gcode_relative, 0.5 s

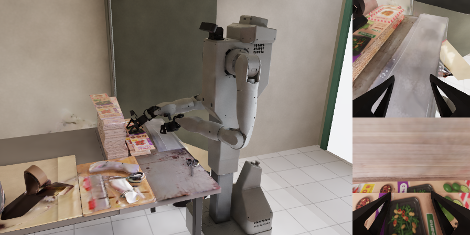R 582 -321 70, 85 -4 -53, -5 -100 0, 89. L 329 -269 45, 28 -74 -62, -95 -32 -5, 78. Camera 981 1690 899, -33 -88 -34, -94 35 0

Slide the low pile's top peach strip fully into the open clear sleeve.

T1 G91 G1 X-2.7 Y-1.0 Z-10.4 A-0.1 B0.0 C0.2 S88.9
T2 G91 G1 X-1.8 Y3.0 Z-16.9 A0.1 B0.1 C0.0 S79.8
